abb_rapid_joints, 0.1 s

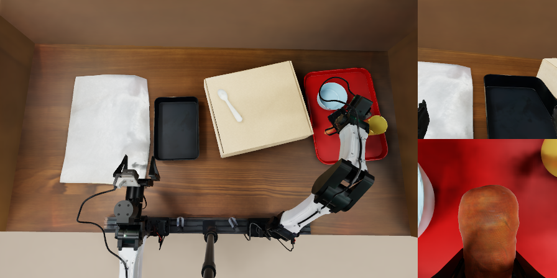R joints -31 123 90 -32 11 24, 414 -533 59, 25 -36 -90, -84 -54 -2, 32. L joints 2 1 1 -5 2 -6, 243 242 184, 100 -4 -8, -3 -99 12, 95. Camera 154 0 1056, 18 0 -98, 1 -100 0
T_ROB_R: MoveAbsJ [-31.3,122.8,89.8,-32.4,11.4,24.2], vmax, fine, tool0;
T_ROB_R: g_MoveTo 31.7;
T_ROB_L: MoveAbsJ [2.0,0.7,0.7,-4.9,2.3,-5.6], vmax, fine, tool0;
T_ROB_L: g_MoveTo 94.8;

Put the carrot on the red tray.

T_ROB_R: MoveAbsJ [-31.7,123.4,86.7,-30.6,12.8,25.2], vmax, fine, tool0;
T_ROB_R: g_MoveTo 11.7;
